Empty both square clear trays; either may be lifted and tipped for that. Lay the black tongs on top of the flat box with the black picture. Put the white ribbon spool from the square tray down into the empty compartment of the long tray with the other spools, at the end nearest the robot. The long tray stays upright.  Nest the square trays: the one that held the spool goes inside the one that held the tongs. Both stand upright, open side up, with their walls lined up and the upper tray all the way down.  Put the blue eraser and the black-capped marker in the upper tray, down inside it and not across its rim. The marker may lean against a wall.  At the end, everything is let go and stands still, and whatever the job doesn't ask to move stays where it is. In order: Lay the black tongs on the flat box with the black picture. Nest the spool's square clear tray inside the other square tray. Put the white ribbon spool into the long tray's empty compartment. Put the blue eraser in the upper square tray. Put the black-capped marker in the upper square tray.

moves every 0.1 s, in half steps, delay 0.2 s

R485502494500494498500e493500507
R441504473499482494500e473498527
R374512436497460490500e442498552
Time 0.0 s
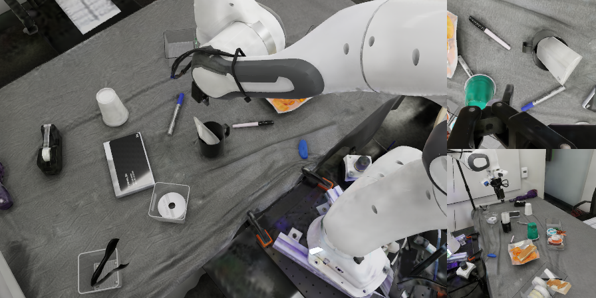C563 R498694383499600506427503432084e578587301

R303522388496438483500e399504575
R251536332493418475500e352514586
R307532370494436479500e371516572
R297550331492430477500e342530563
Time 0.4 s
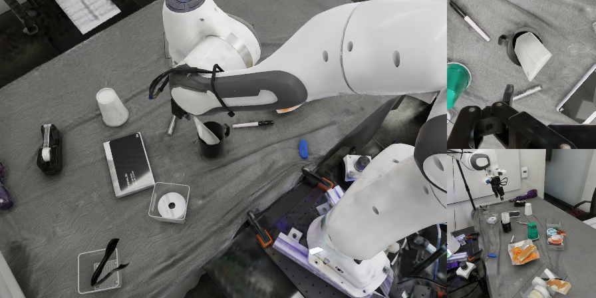C563 R473697364503600505450506414084e569587306

R300564287493422475500e322550545
R347550334496438479500e358544529
R347564278496432477500e341560505
R370574252496430477500e339574480
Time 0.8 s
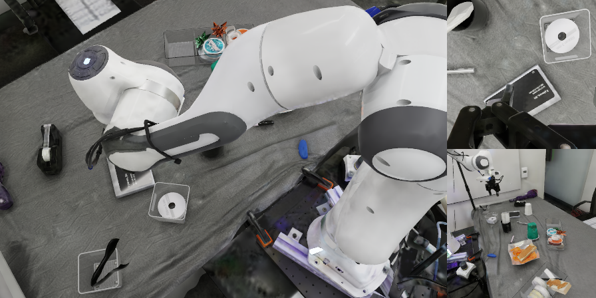C563 R447705332510599504484506401084e550592311

R403554316498446482500e375562480
R419558300498448484500e381570465
R441554324498454486500e398568461
R455540362499462488500e419558465
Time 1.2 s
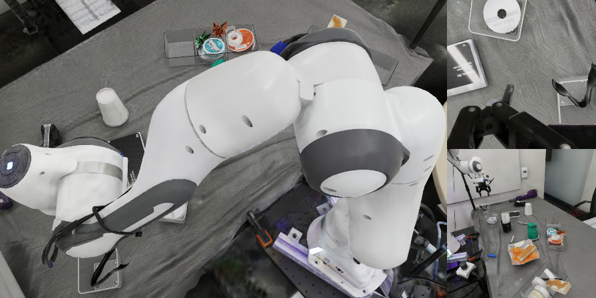C563 R435715297517598506514504401084e533599308

R467524418501474490500e444542478
R475508471501486494500
R479496506500492496500
R484490516
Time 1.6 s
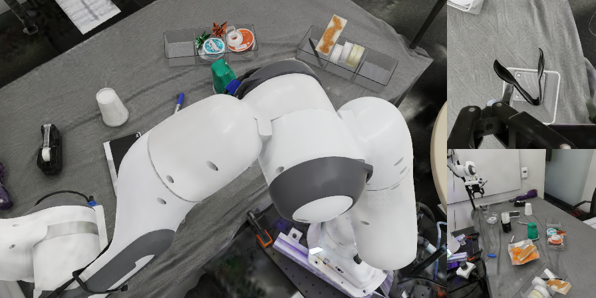C563 R432720281520598507525502403084e525604304

R488490515
R491492511
R493494507
R496498504
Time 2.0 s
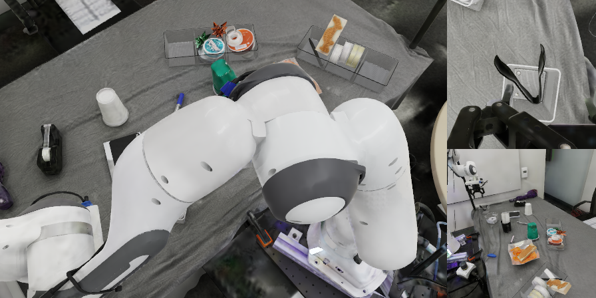C563 R430719283520598508527502404084e524605304

hold
hold
hold
hold
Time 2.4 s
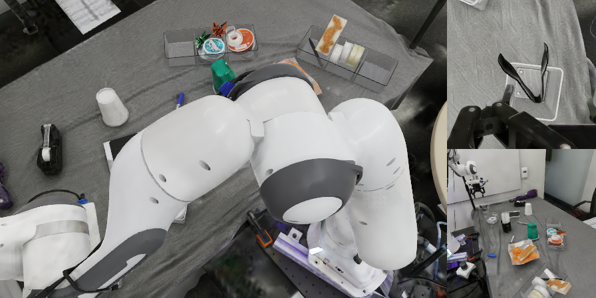C563 R430719284521598508528502404084e523606304

hold
hold
R508528499500504500460
R514556500500506500460
R518572500502508502460
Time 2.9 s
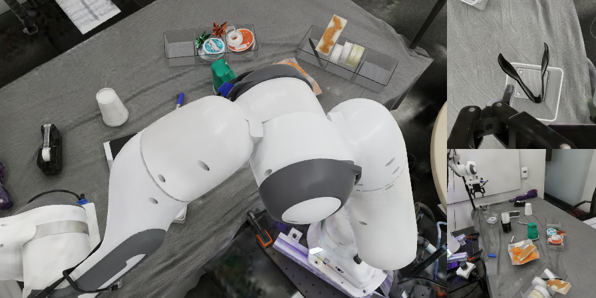C563 R430720283521597508528502404082e522606304

R520582502502510502461
R518576502502510504470
R516564504502512504479
R514550504501510506488
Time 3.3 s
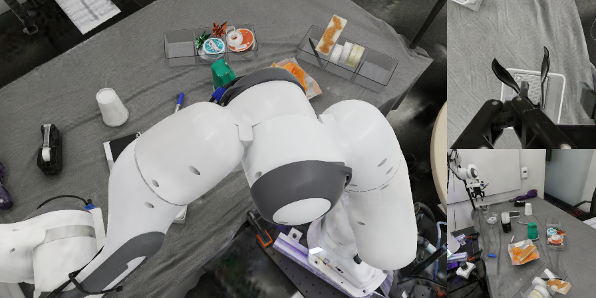C563 R432730283523597508527501404046e520608304

R511540505501510506500
R511532505503510506500
R510524505503510506500
R508522505503508506500
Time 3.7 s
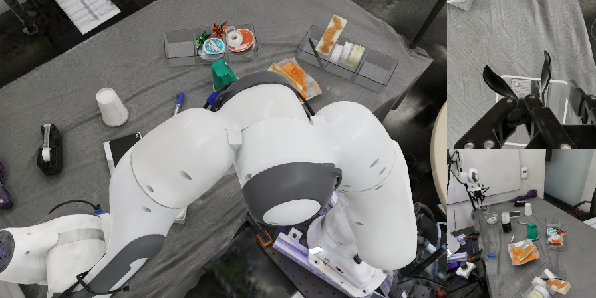C563 R434736283523597507525501403034e518610305

R508522505503508506500
R507524507504508504500
R509526507502506504500
R507522507502506504500
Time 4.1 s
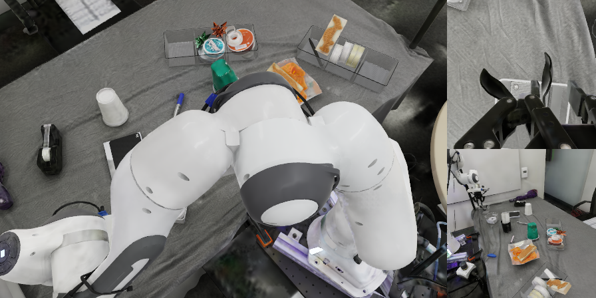C563 R434738283523597507524501403034e518611305

R506516505501506506500
R504510504503506506500
R504508504503506506500
R504506504503506506500
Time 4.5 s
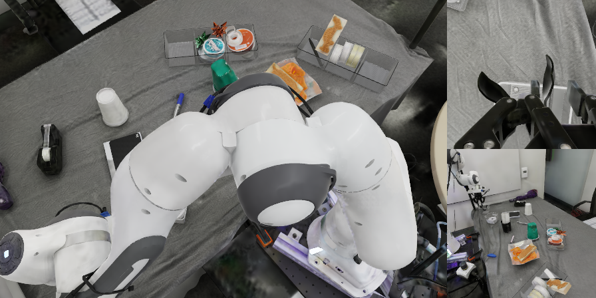C563 R434740283523597507524501403034e517611305

R506506505503506506500
R508504505502506504500
R508500505
R506494503
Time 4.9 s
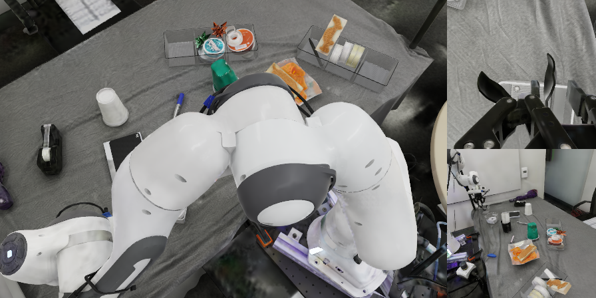C563 R435742284521597506522502403034e517611305

R504490500
R502490498
R502492498
hold
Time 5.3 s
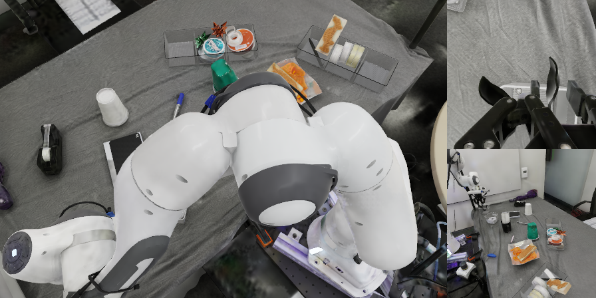C563 R435741284520598507521503402034e518611305

hold
hold
R500504498
R500504498
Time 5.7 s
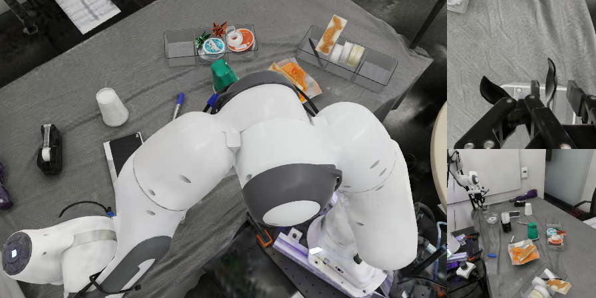C563 R435740284520598507522503402034e519610305

R498502498
R498502498
R498502498
R498502498
R498502496
R498502498500500500466
R498502498500500500466
R498502498500500500469
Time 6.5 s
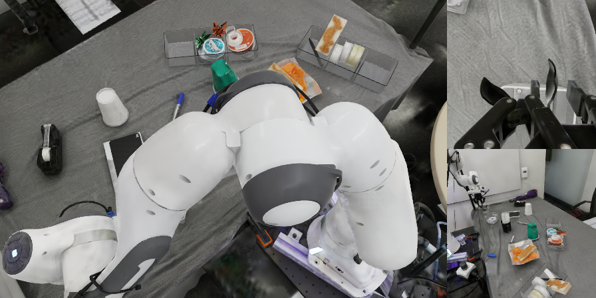C563 R435741284520598507521503402027e519610305

R498502498500500500477
R498502498500500500487
R498502498500500500494
R498502498500500500494
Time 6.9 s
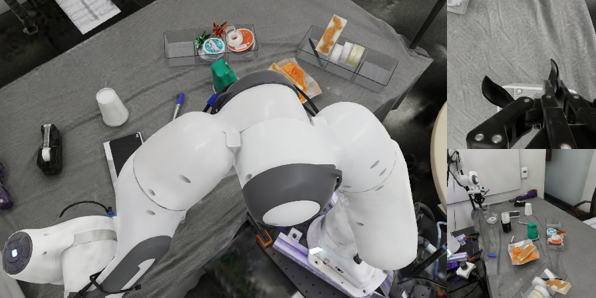C563 R435741284520598507521503402006e519610305

R498502498500500500494
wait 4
R498458498
R498414500
R500372502
R503340506502502500494
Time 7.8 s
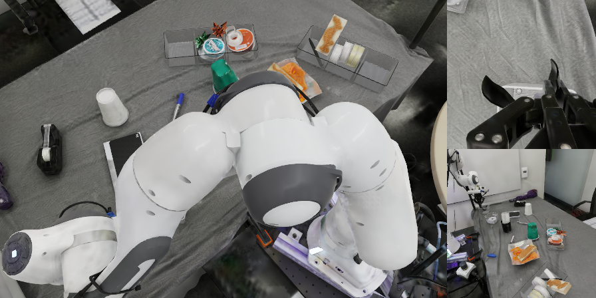C563 R434737283520598507521503402006e521608304

R505360529505514507494
R507392549509526511494
R508446569513538513494
R511488580514544516494
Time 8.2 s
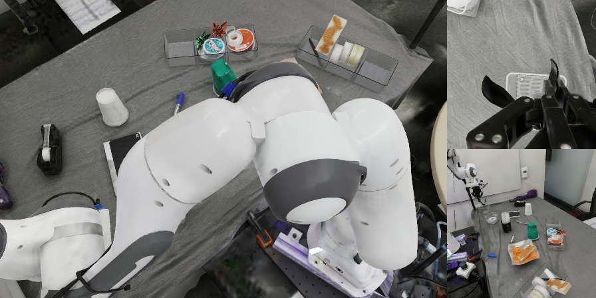C563 R431720284517598507515505401006e525604304

R513512584516548518494
R509520585518548520494
R507518587520548522494
R507512585522546523494
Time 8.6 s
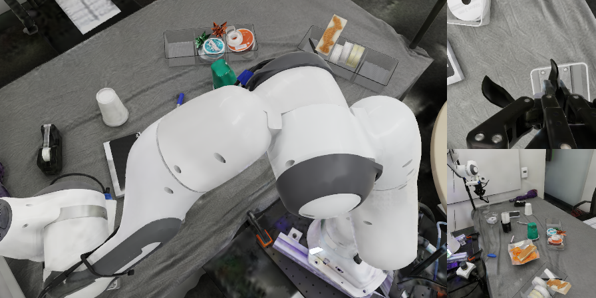C563 R430721296511599510488511401006e529601305

R505508583522546523494
R507506581522546523494
R505506579521546524494
R505506579521546524494
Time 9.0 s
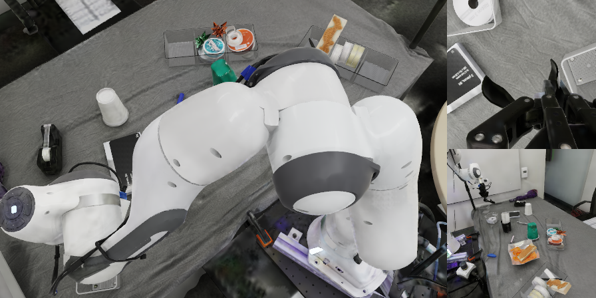C563 R428725306505599516465517408006e529601306

R505510579519546524494
R506512577520546522494
R504516577520546522494
R502522575520546522494
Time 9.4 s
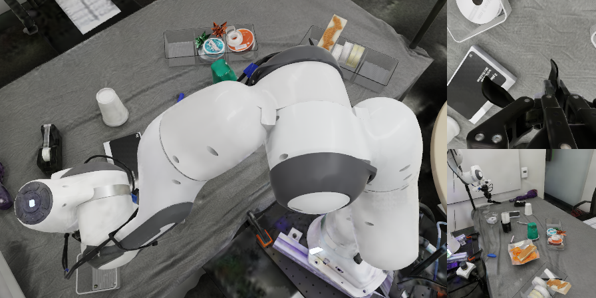C563 R427728318499597525439519423006e528602306

R498528574520546522494
R496532574518546522494
R494534574518546522494
R492534574518546522494
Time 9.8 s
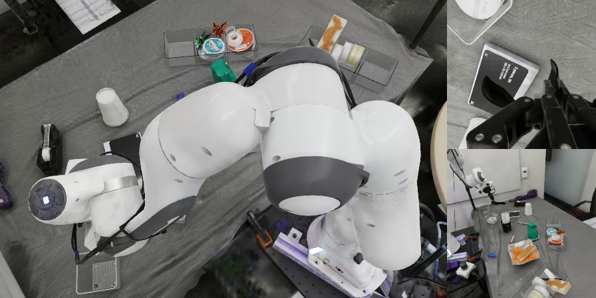C563 R426731327497594533422518440006e527603306

R490534575520546522494
R486532575520546522494
R482532574520546522494
R478532576520544522494
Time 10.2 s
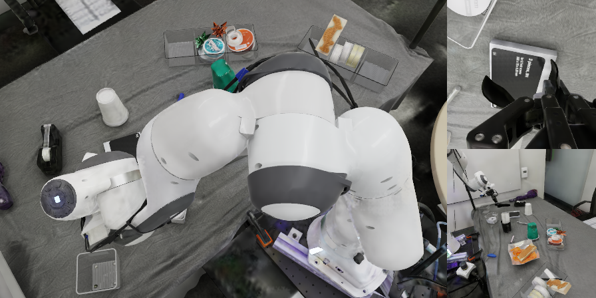C563 R426737339497591542407512466006e522607305

R478538576520544522494
R477544578520544522494
R480556558516532516494
R481562540511518511494
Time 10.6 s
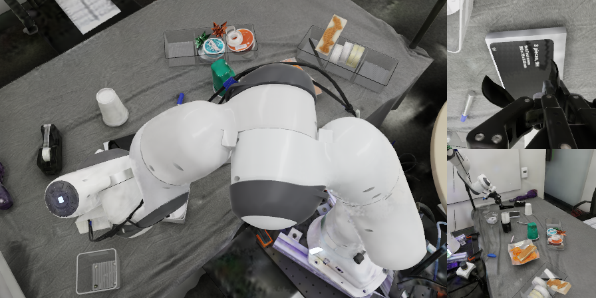C563 R425743349499587549401504490006e517612304

R485560525507508507494
R488552517506502505494
R490540515506500503494
R490530515506500503494
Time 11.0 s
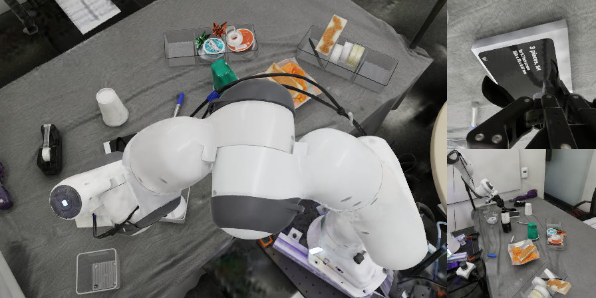C563 R424751351500586551400501497006e512617303

R491518513
R493516513
R495514511
R495516511
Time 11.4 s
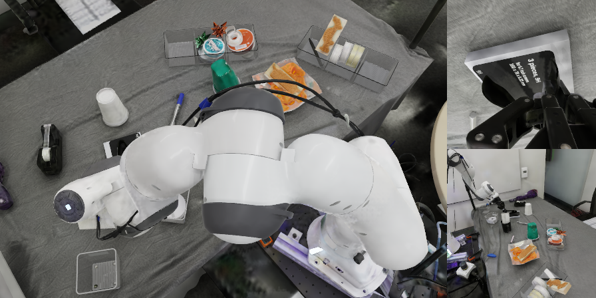C563 R423756352500585552400501498006e509621302

R497518512
R495518511
R495512511
R495506511
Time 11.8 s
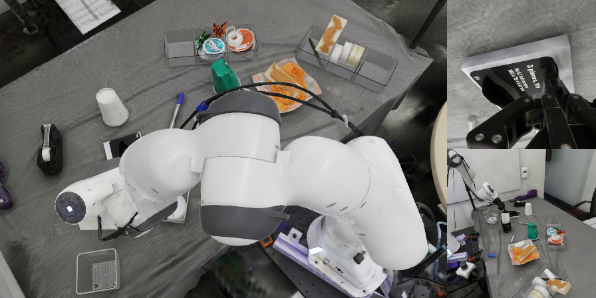C563 R423758352500585552400501498006e508622302

R497506512
R497506510
R499506510
R499506508
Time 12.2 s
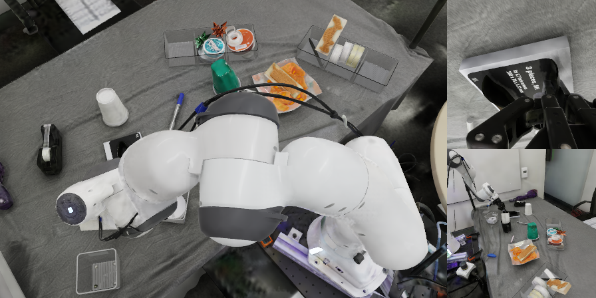C563 R423758352499585553400500498006e508623302

R501506506
R502506504
R502506502
R502506502
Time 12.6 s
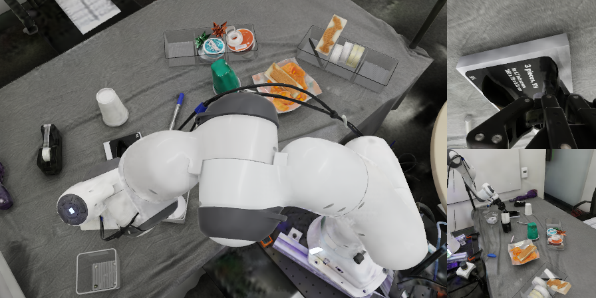C563 R422758353498584554400500497006e508623302

R502506502
R502506502
R502506502
R502506502
R502506502
R502506502
R502506502
R502506502500500500528
R502506502500500500528
R502506502498500498527
R500498500500500500518
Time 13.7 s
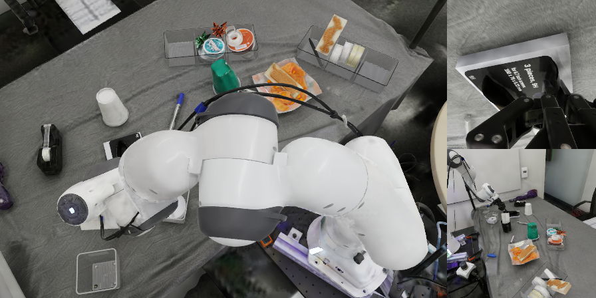C563 R423759353498584554400500497015e508623302

R494488495500500500510
R497488494
R499490492
R503492492
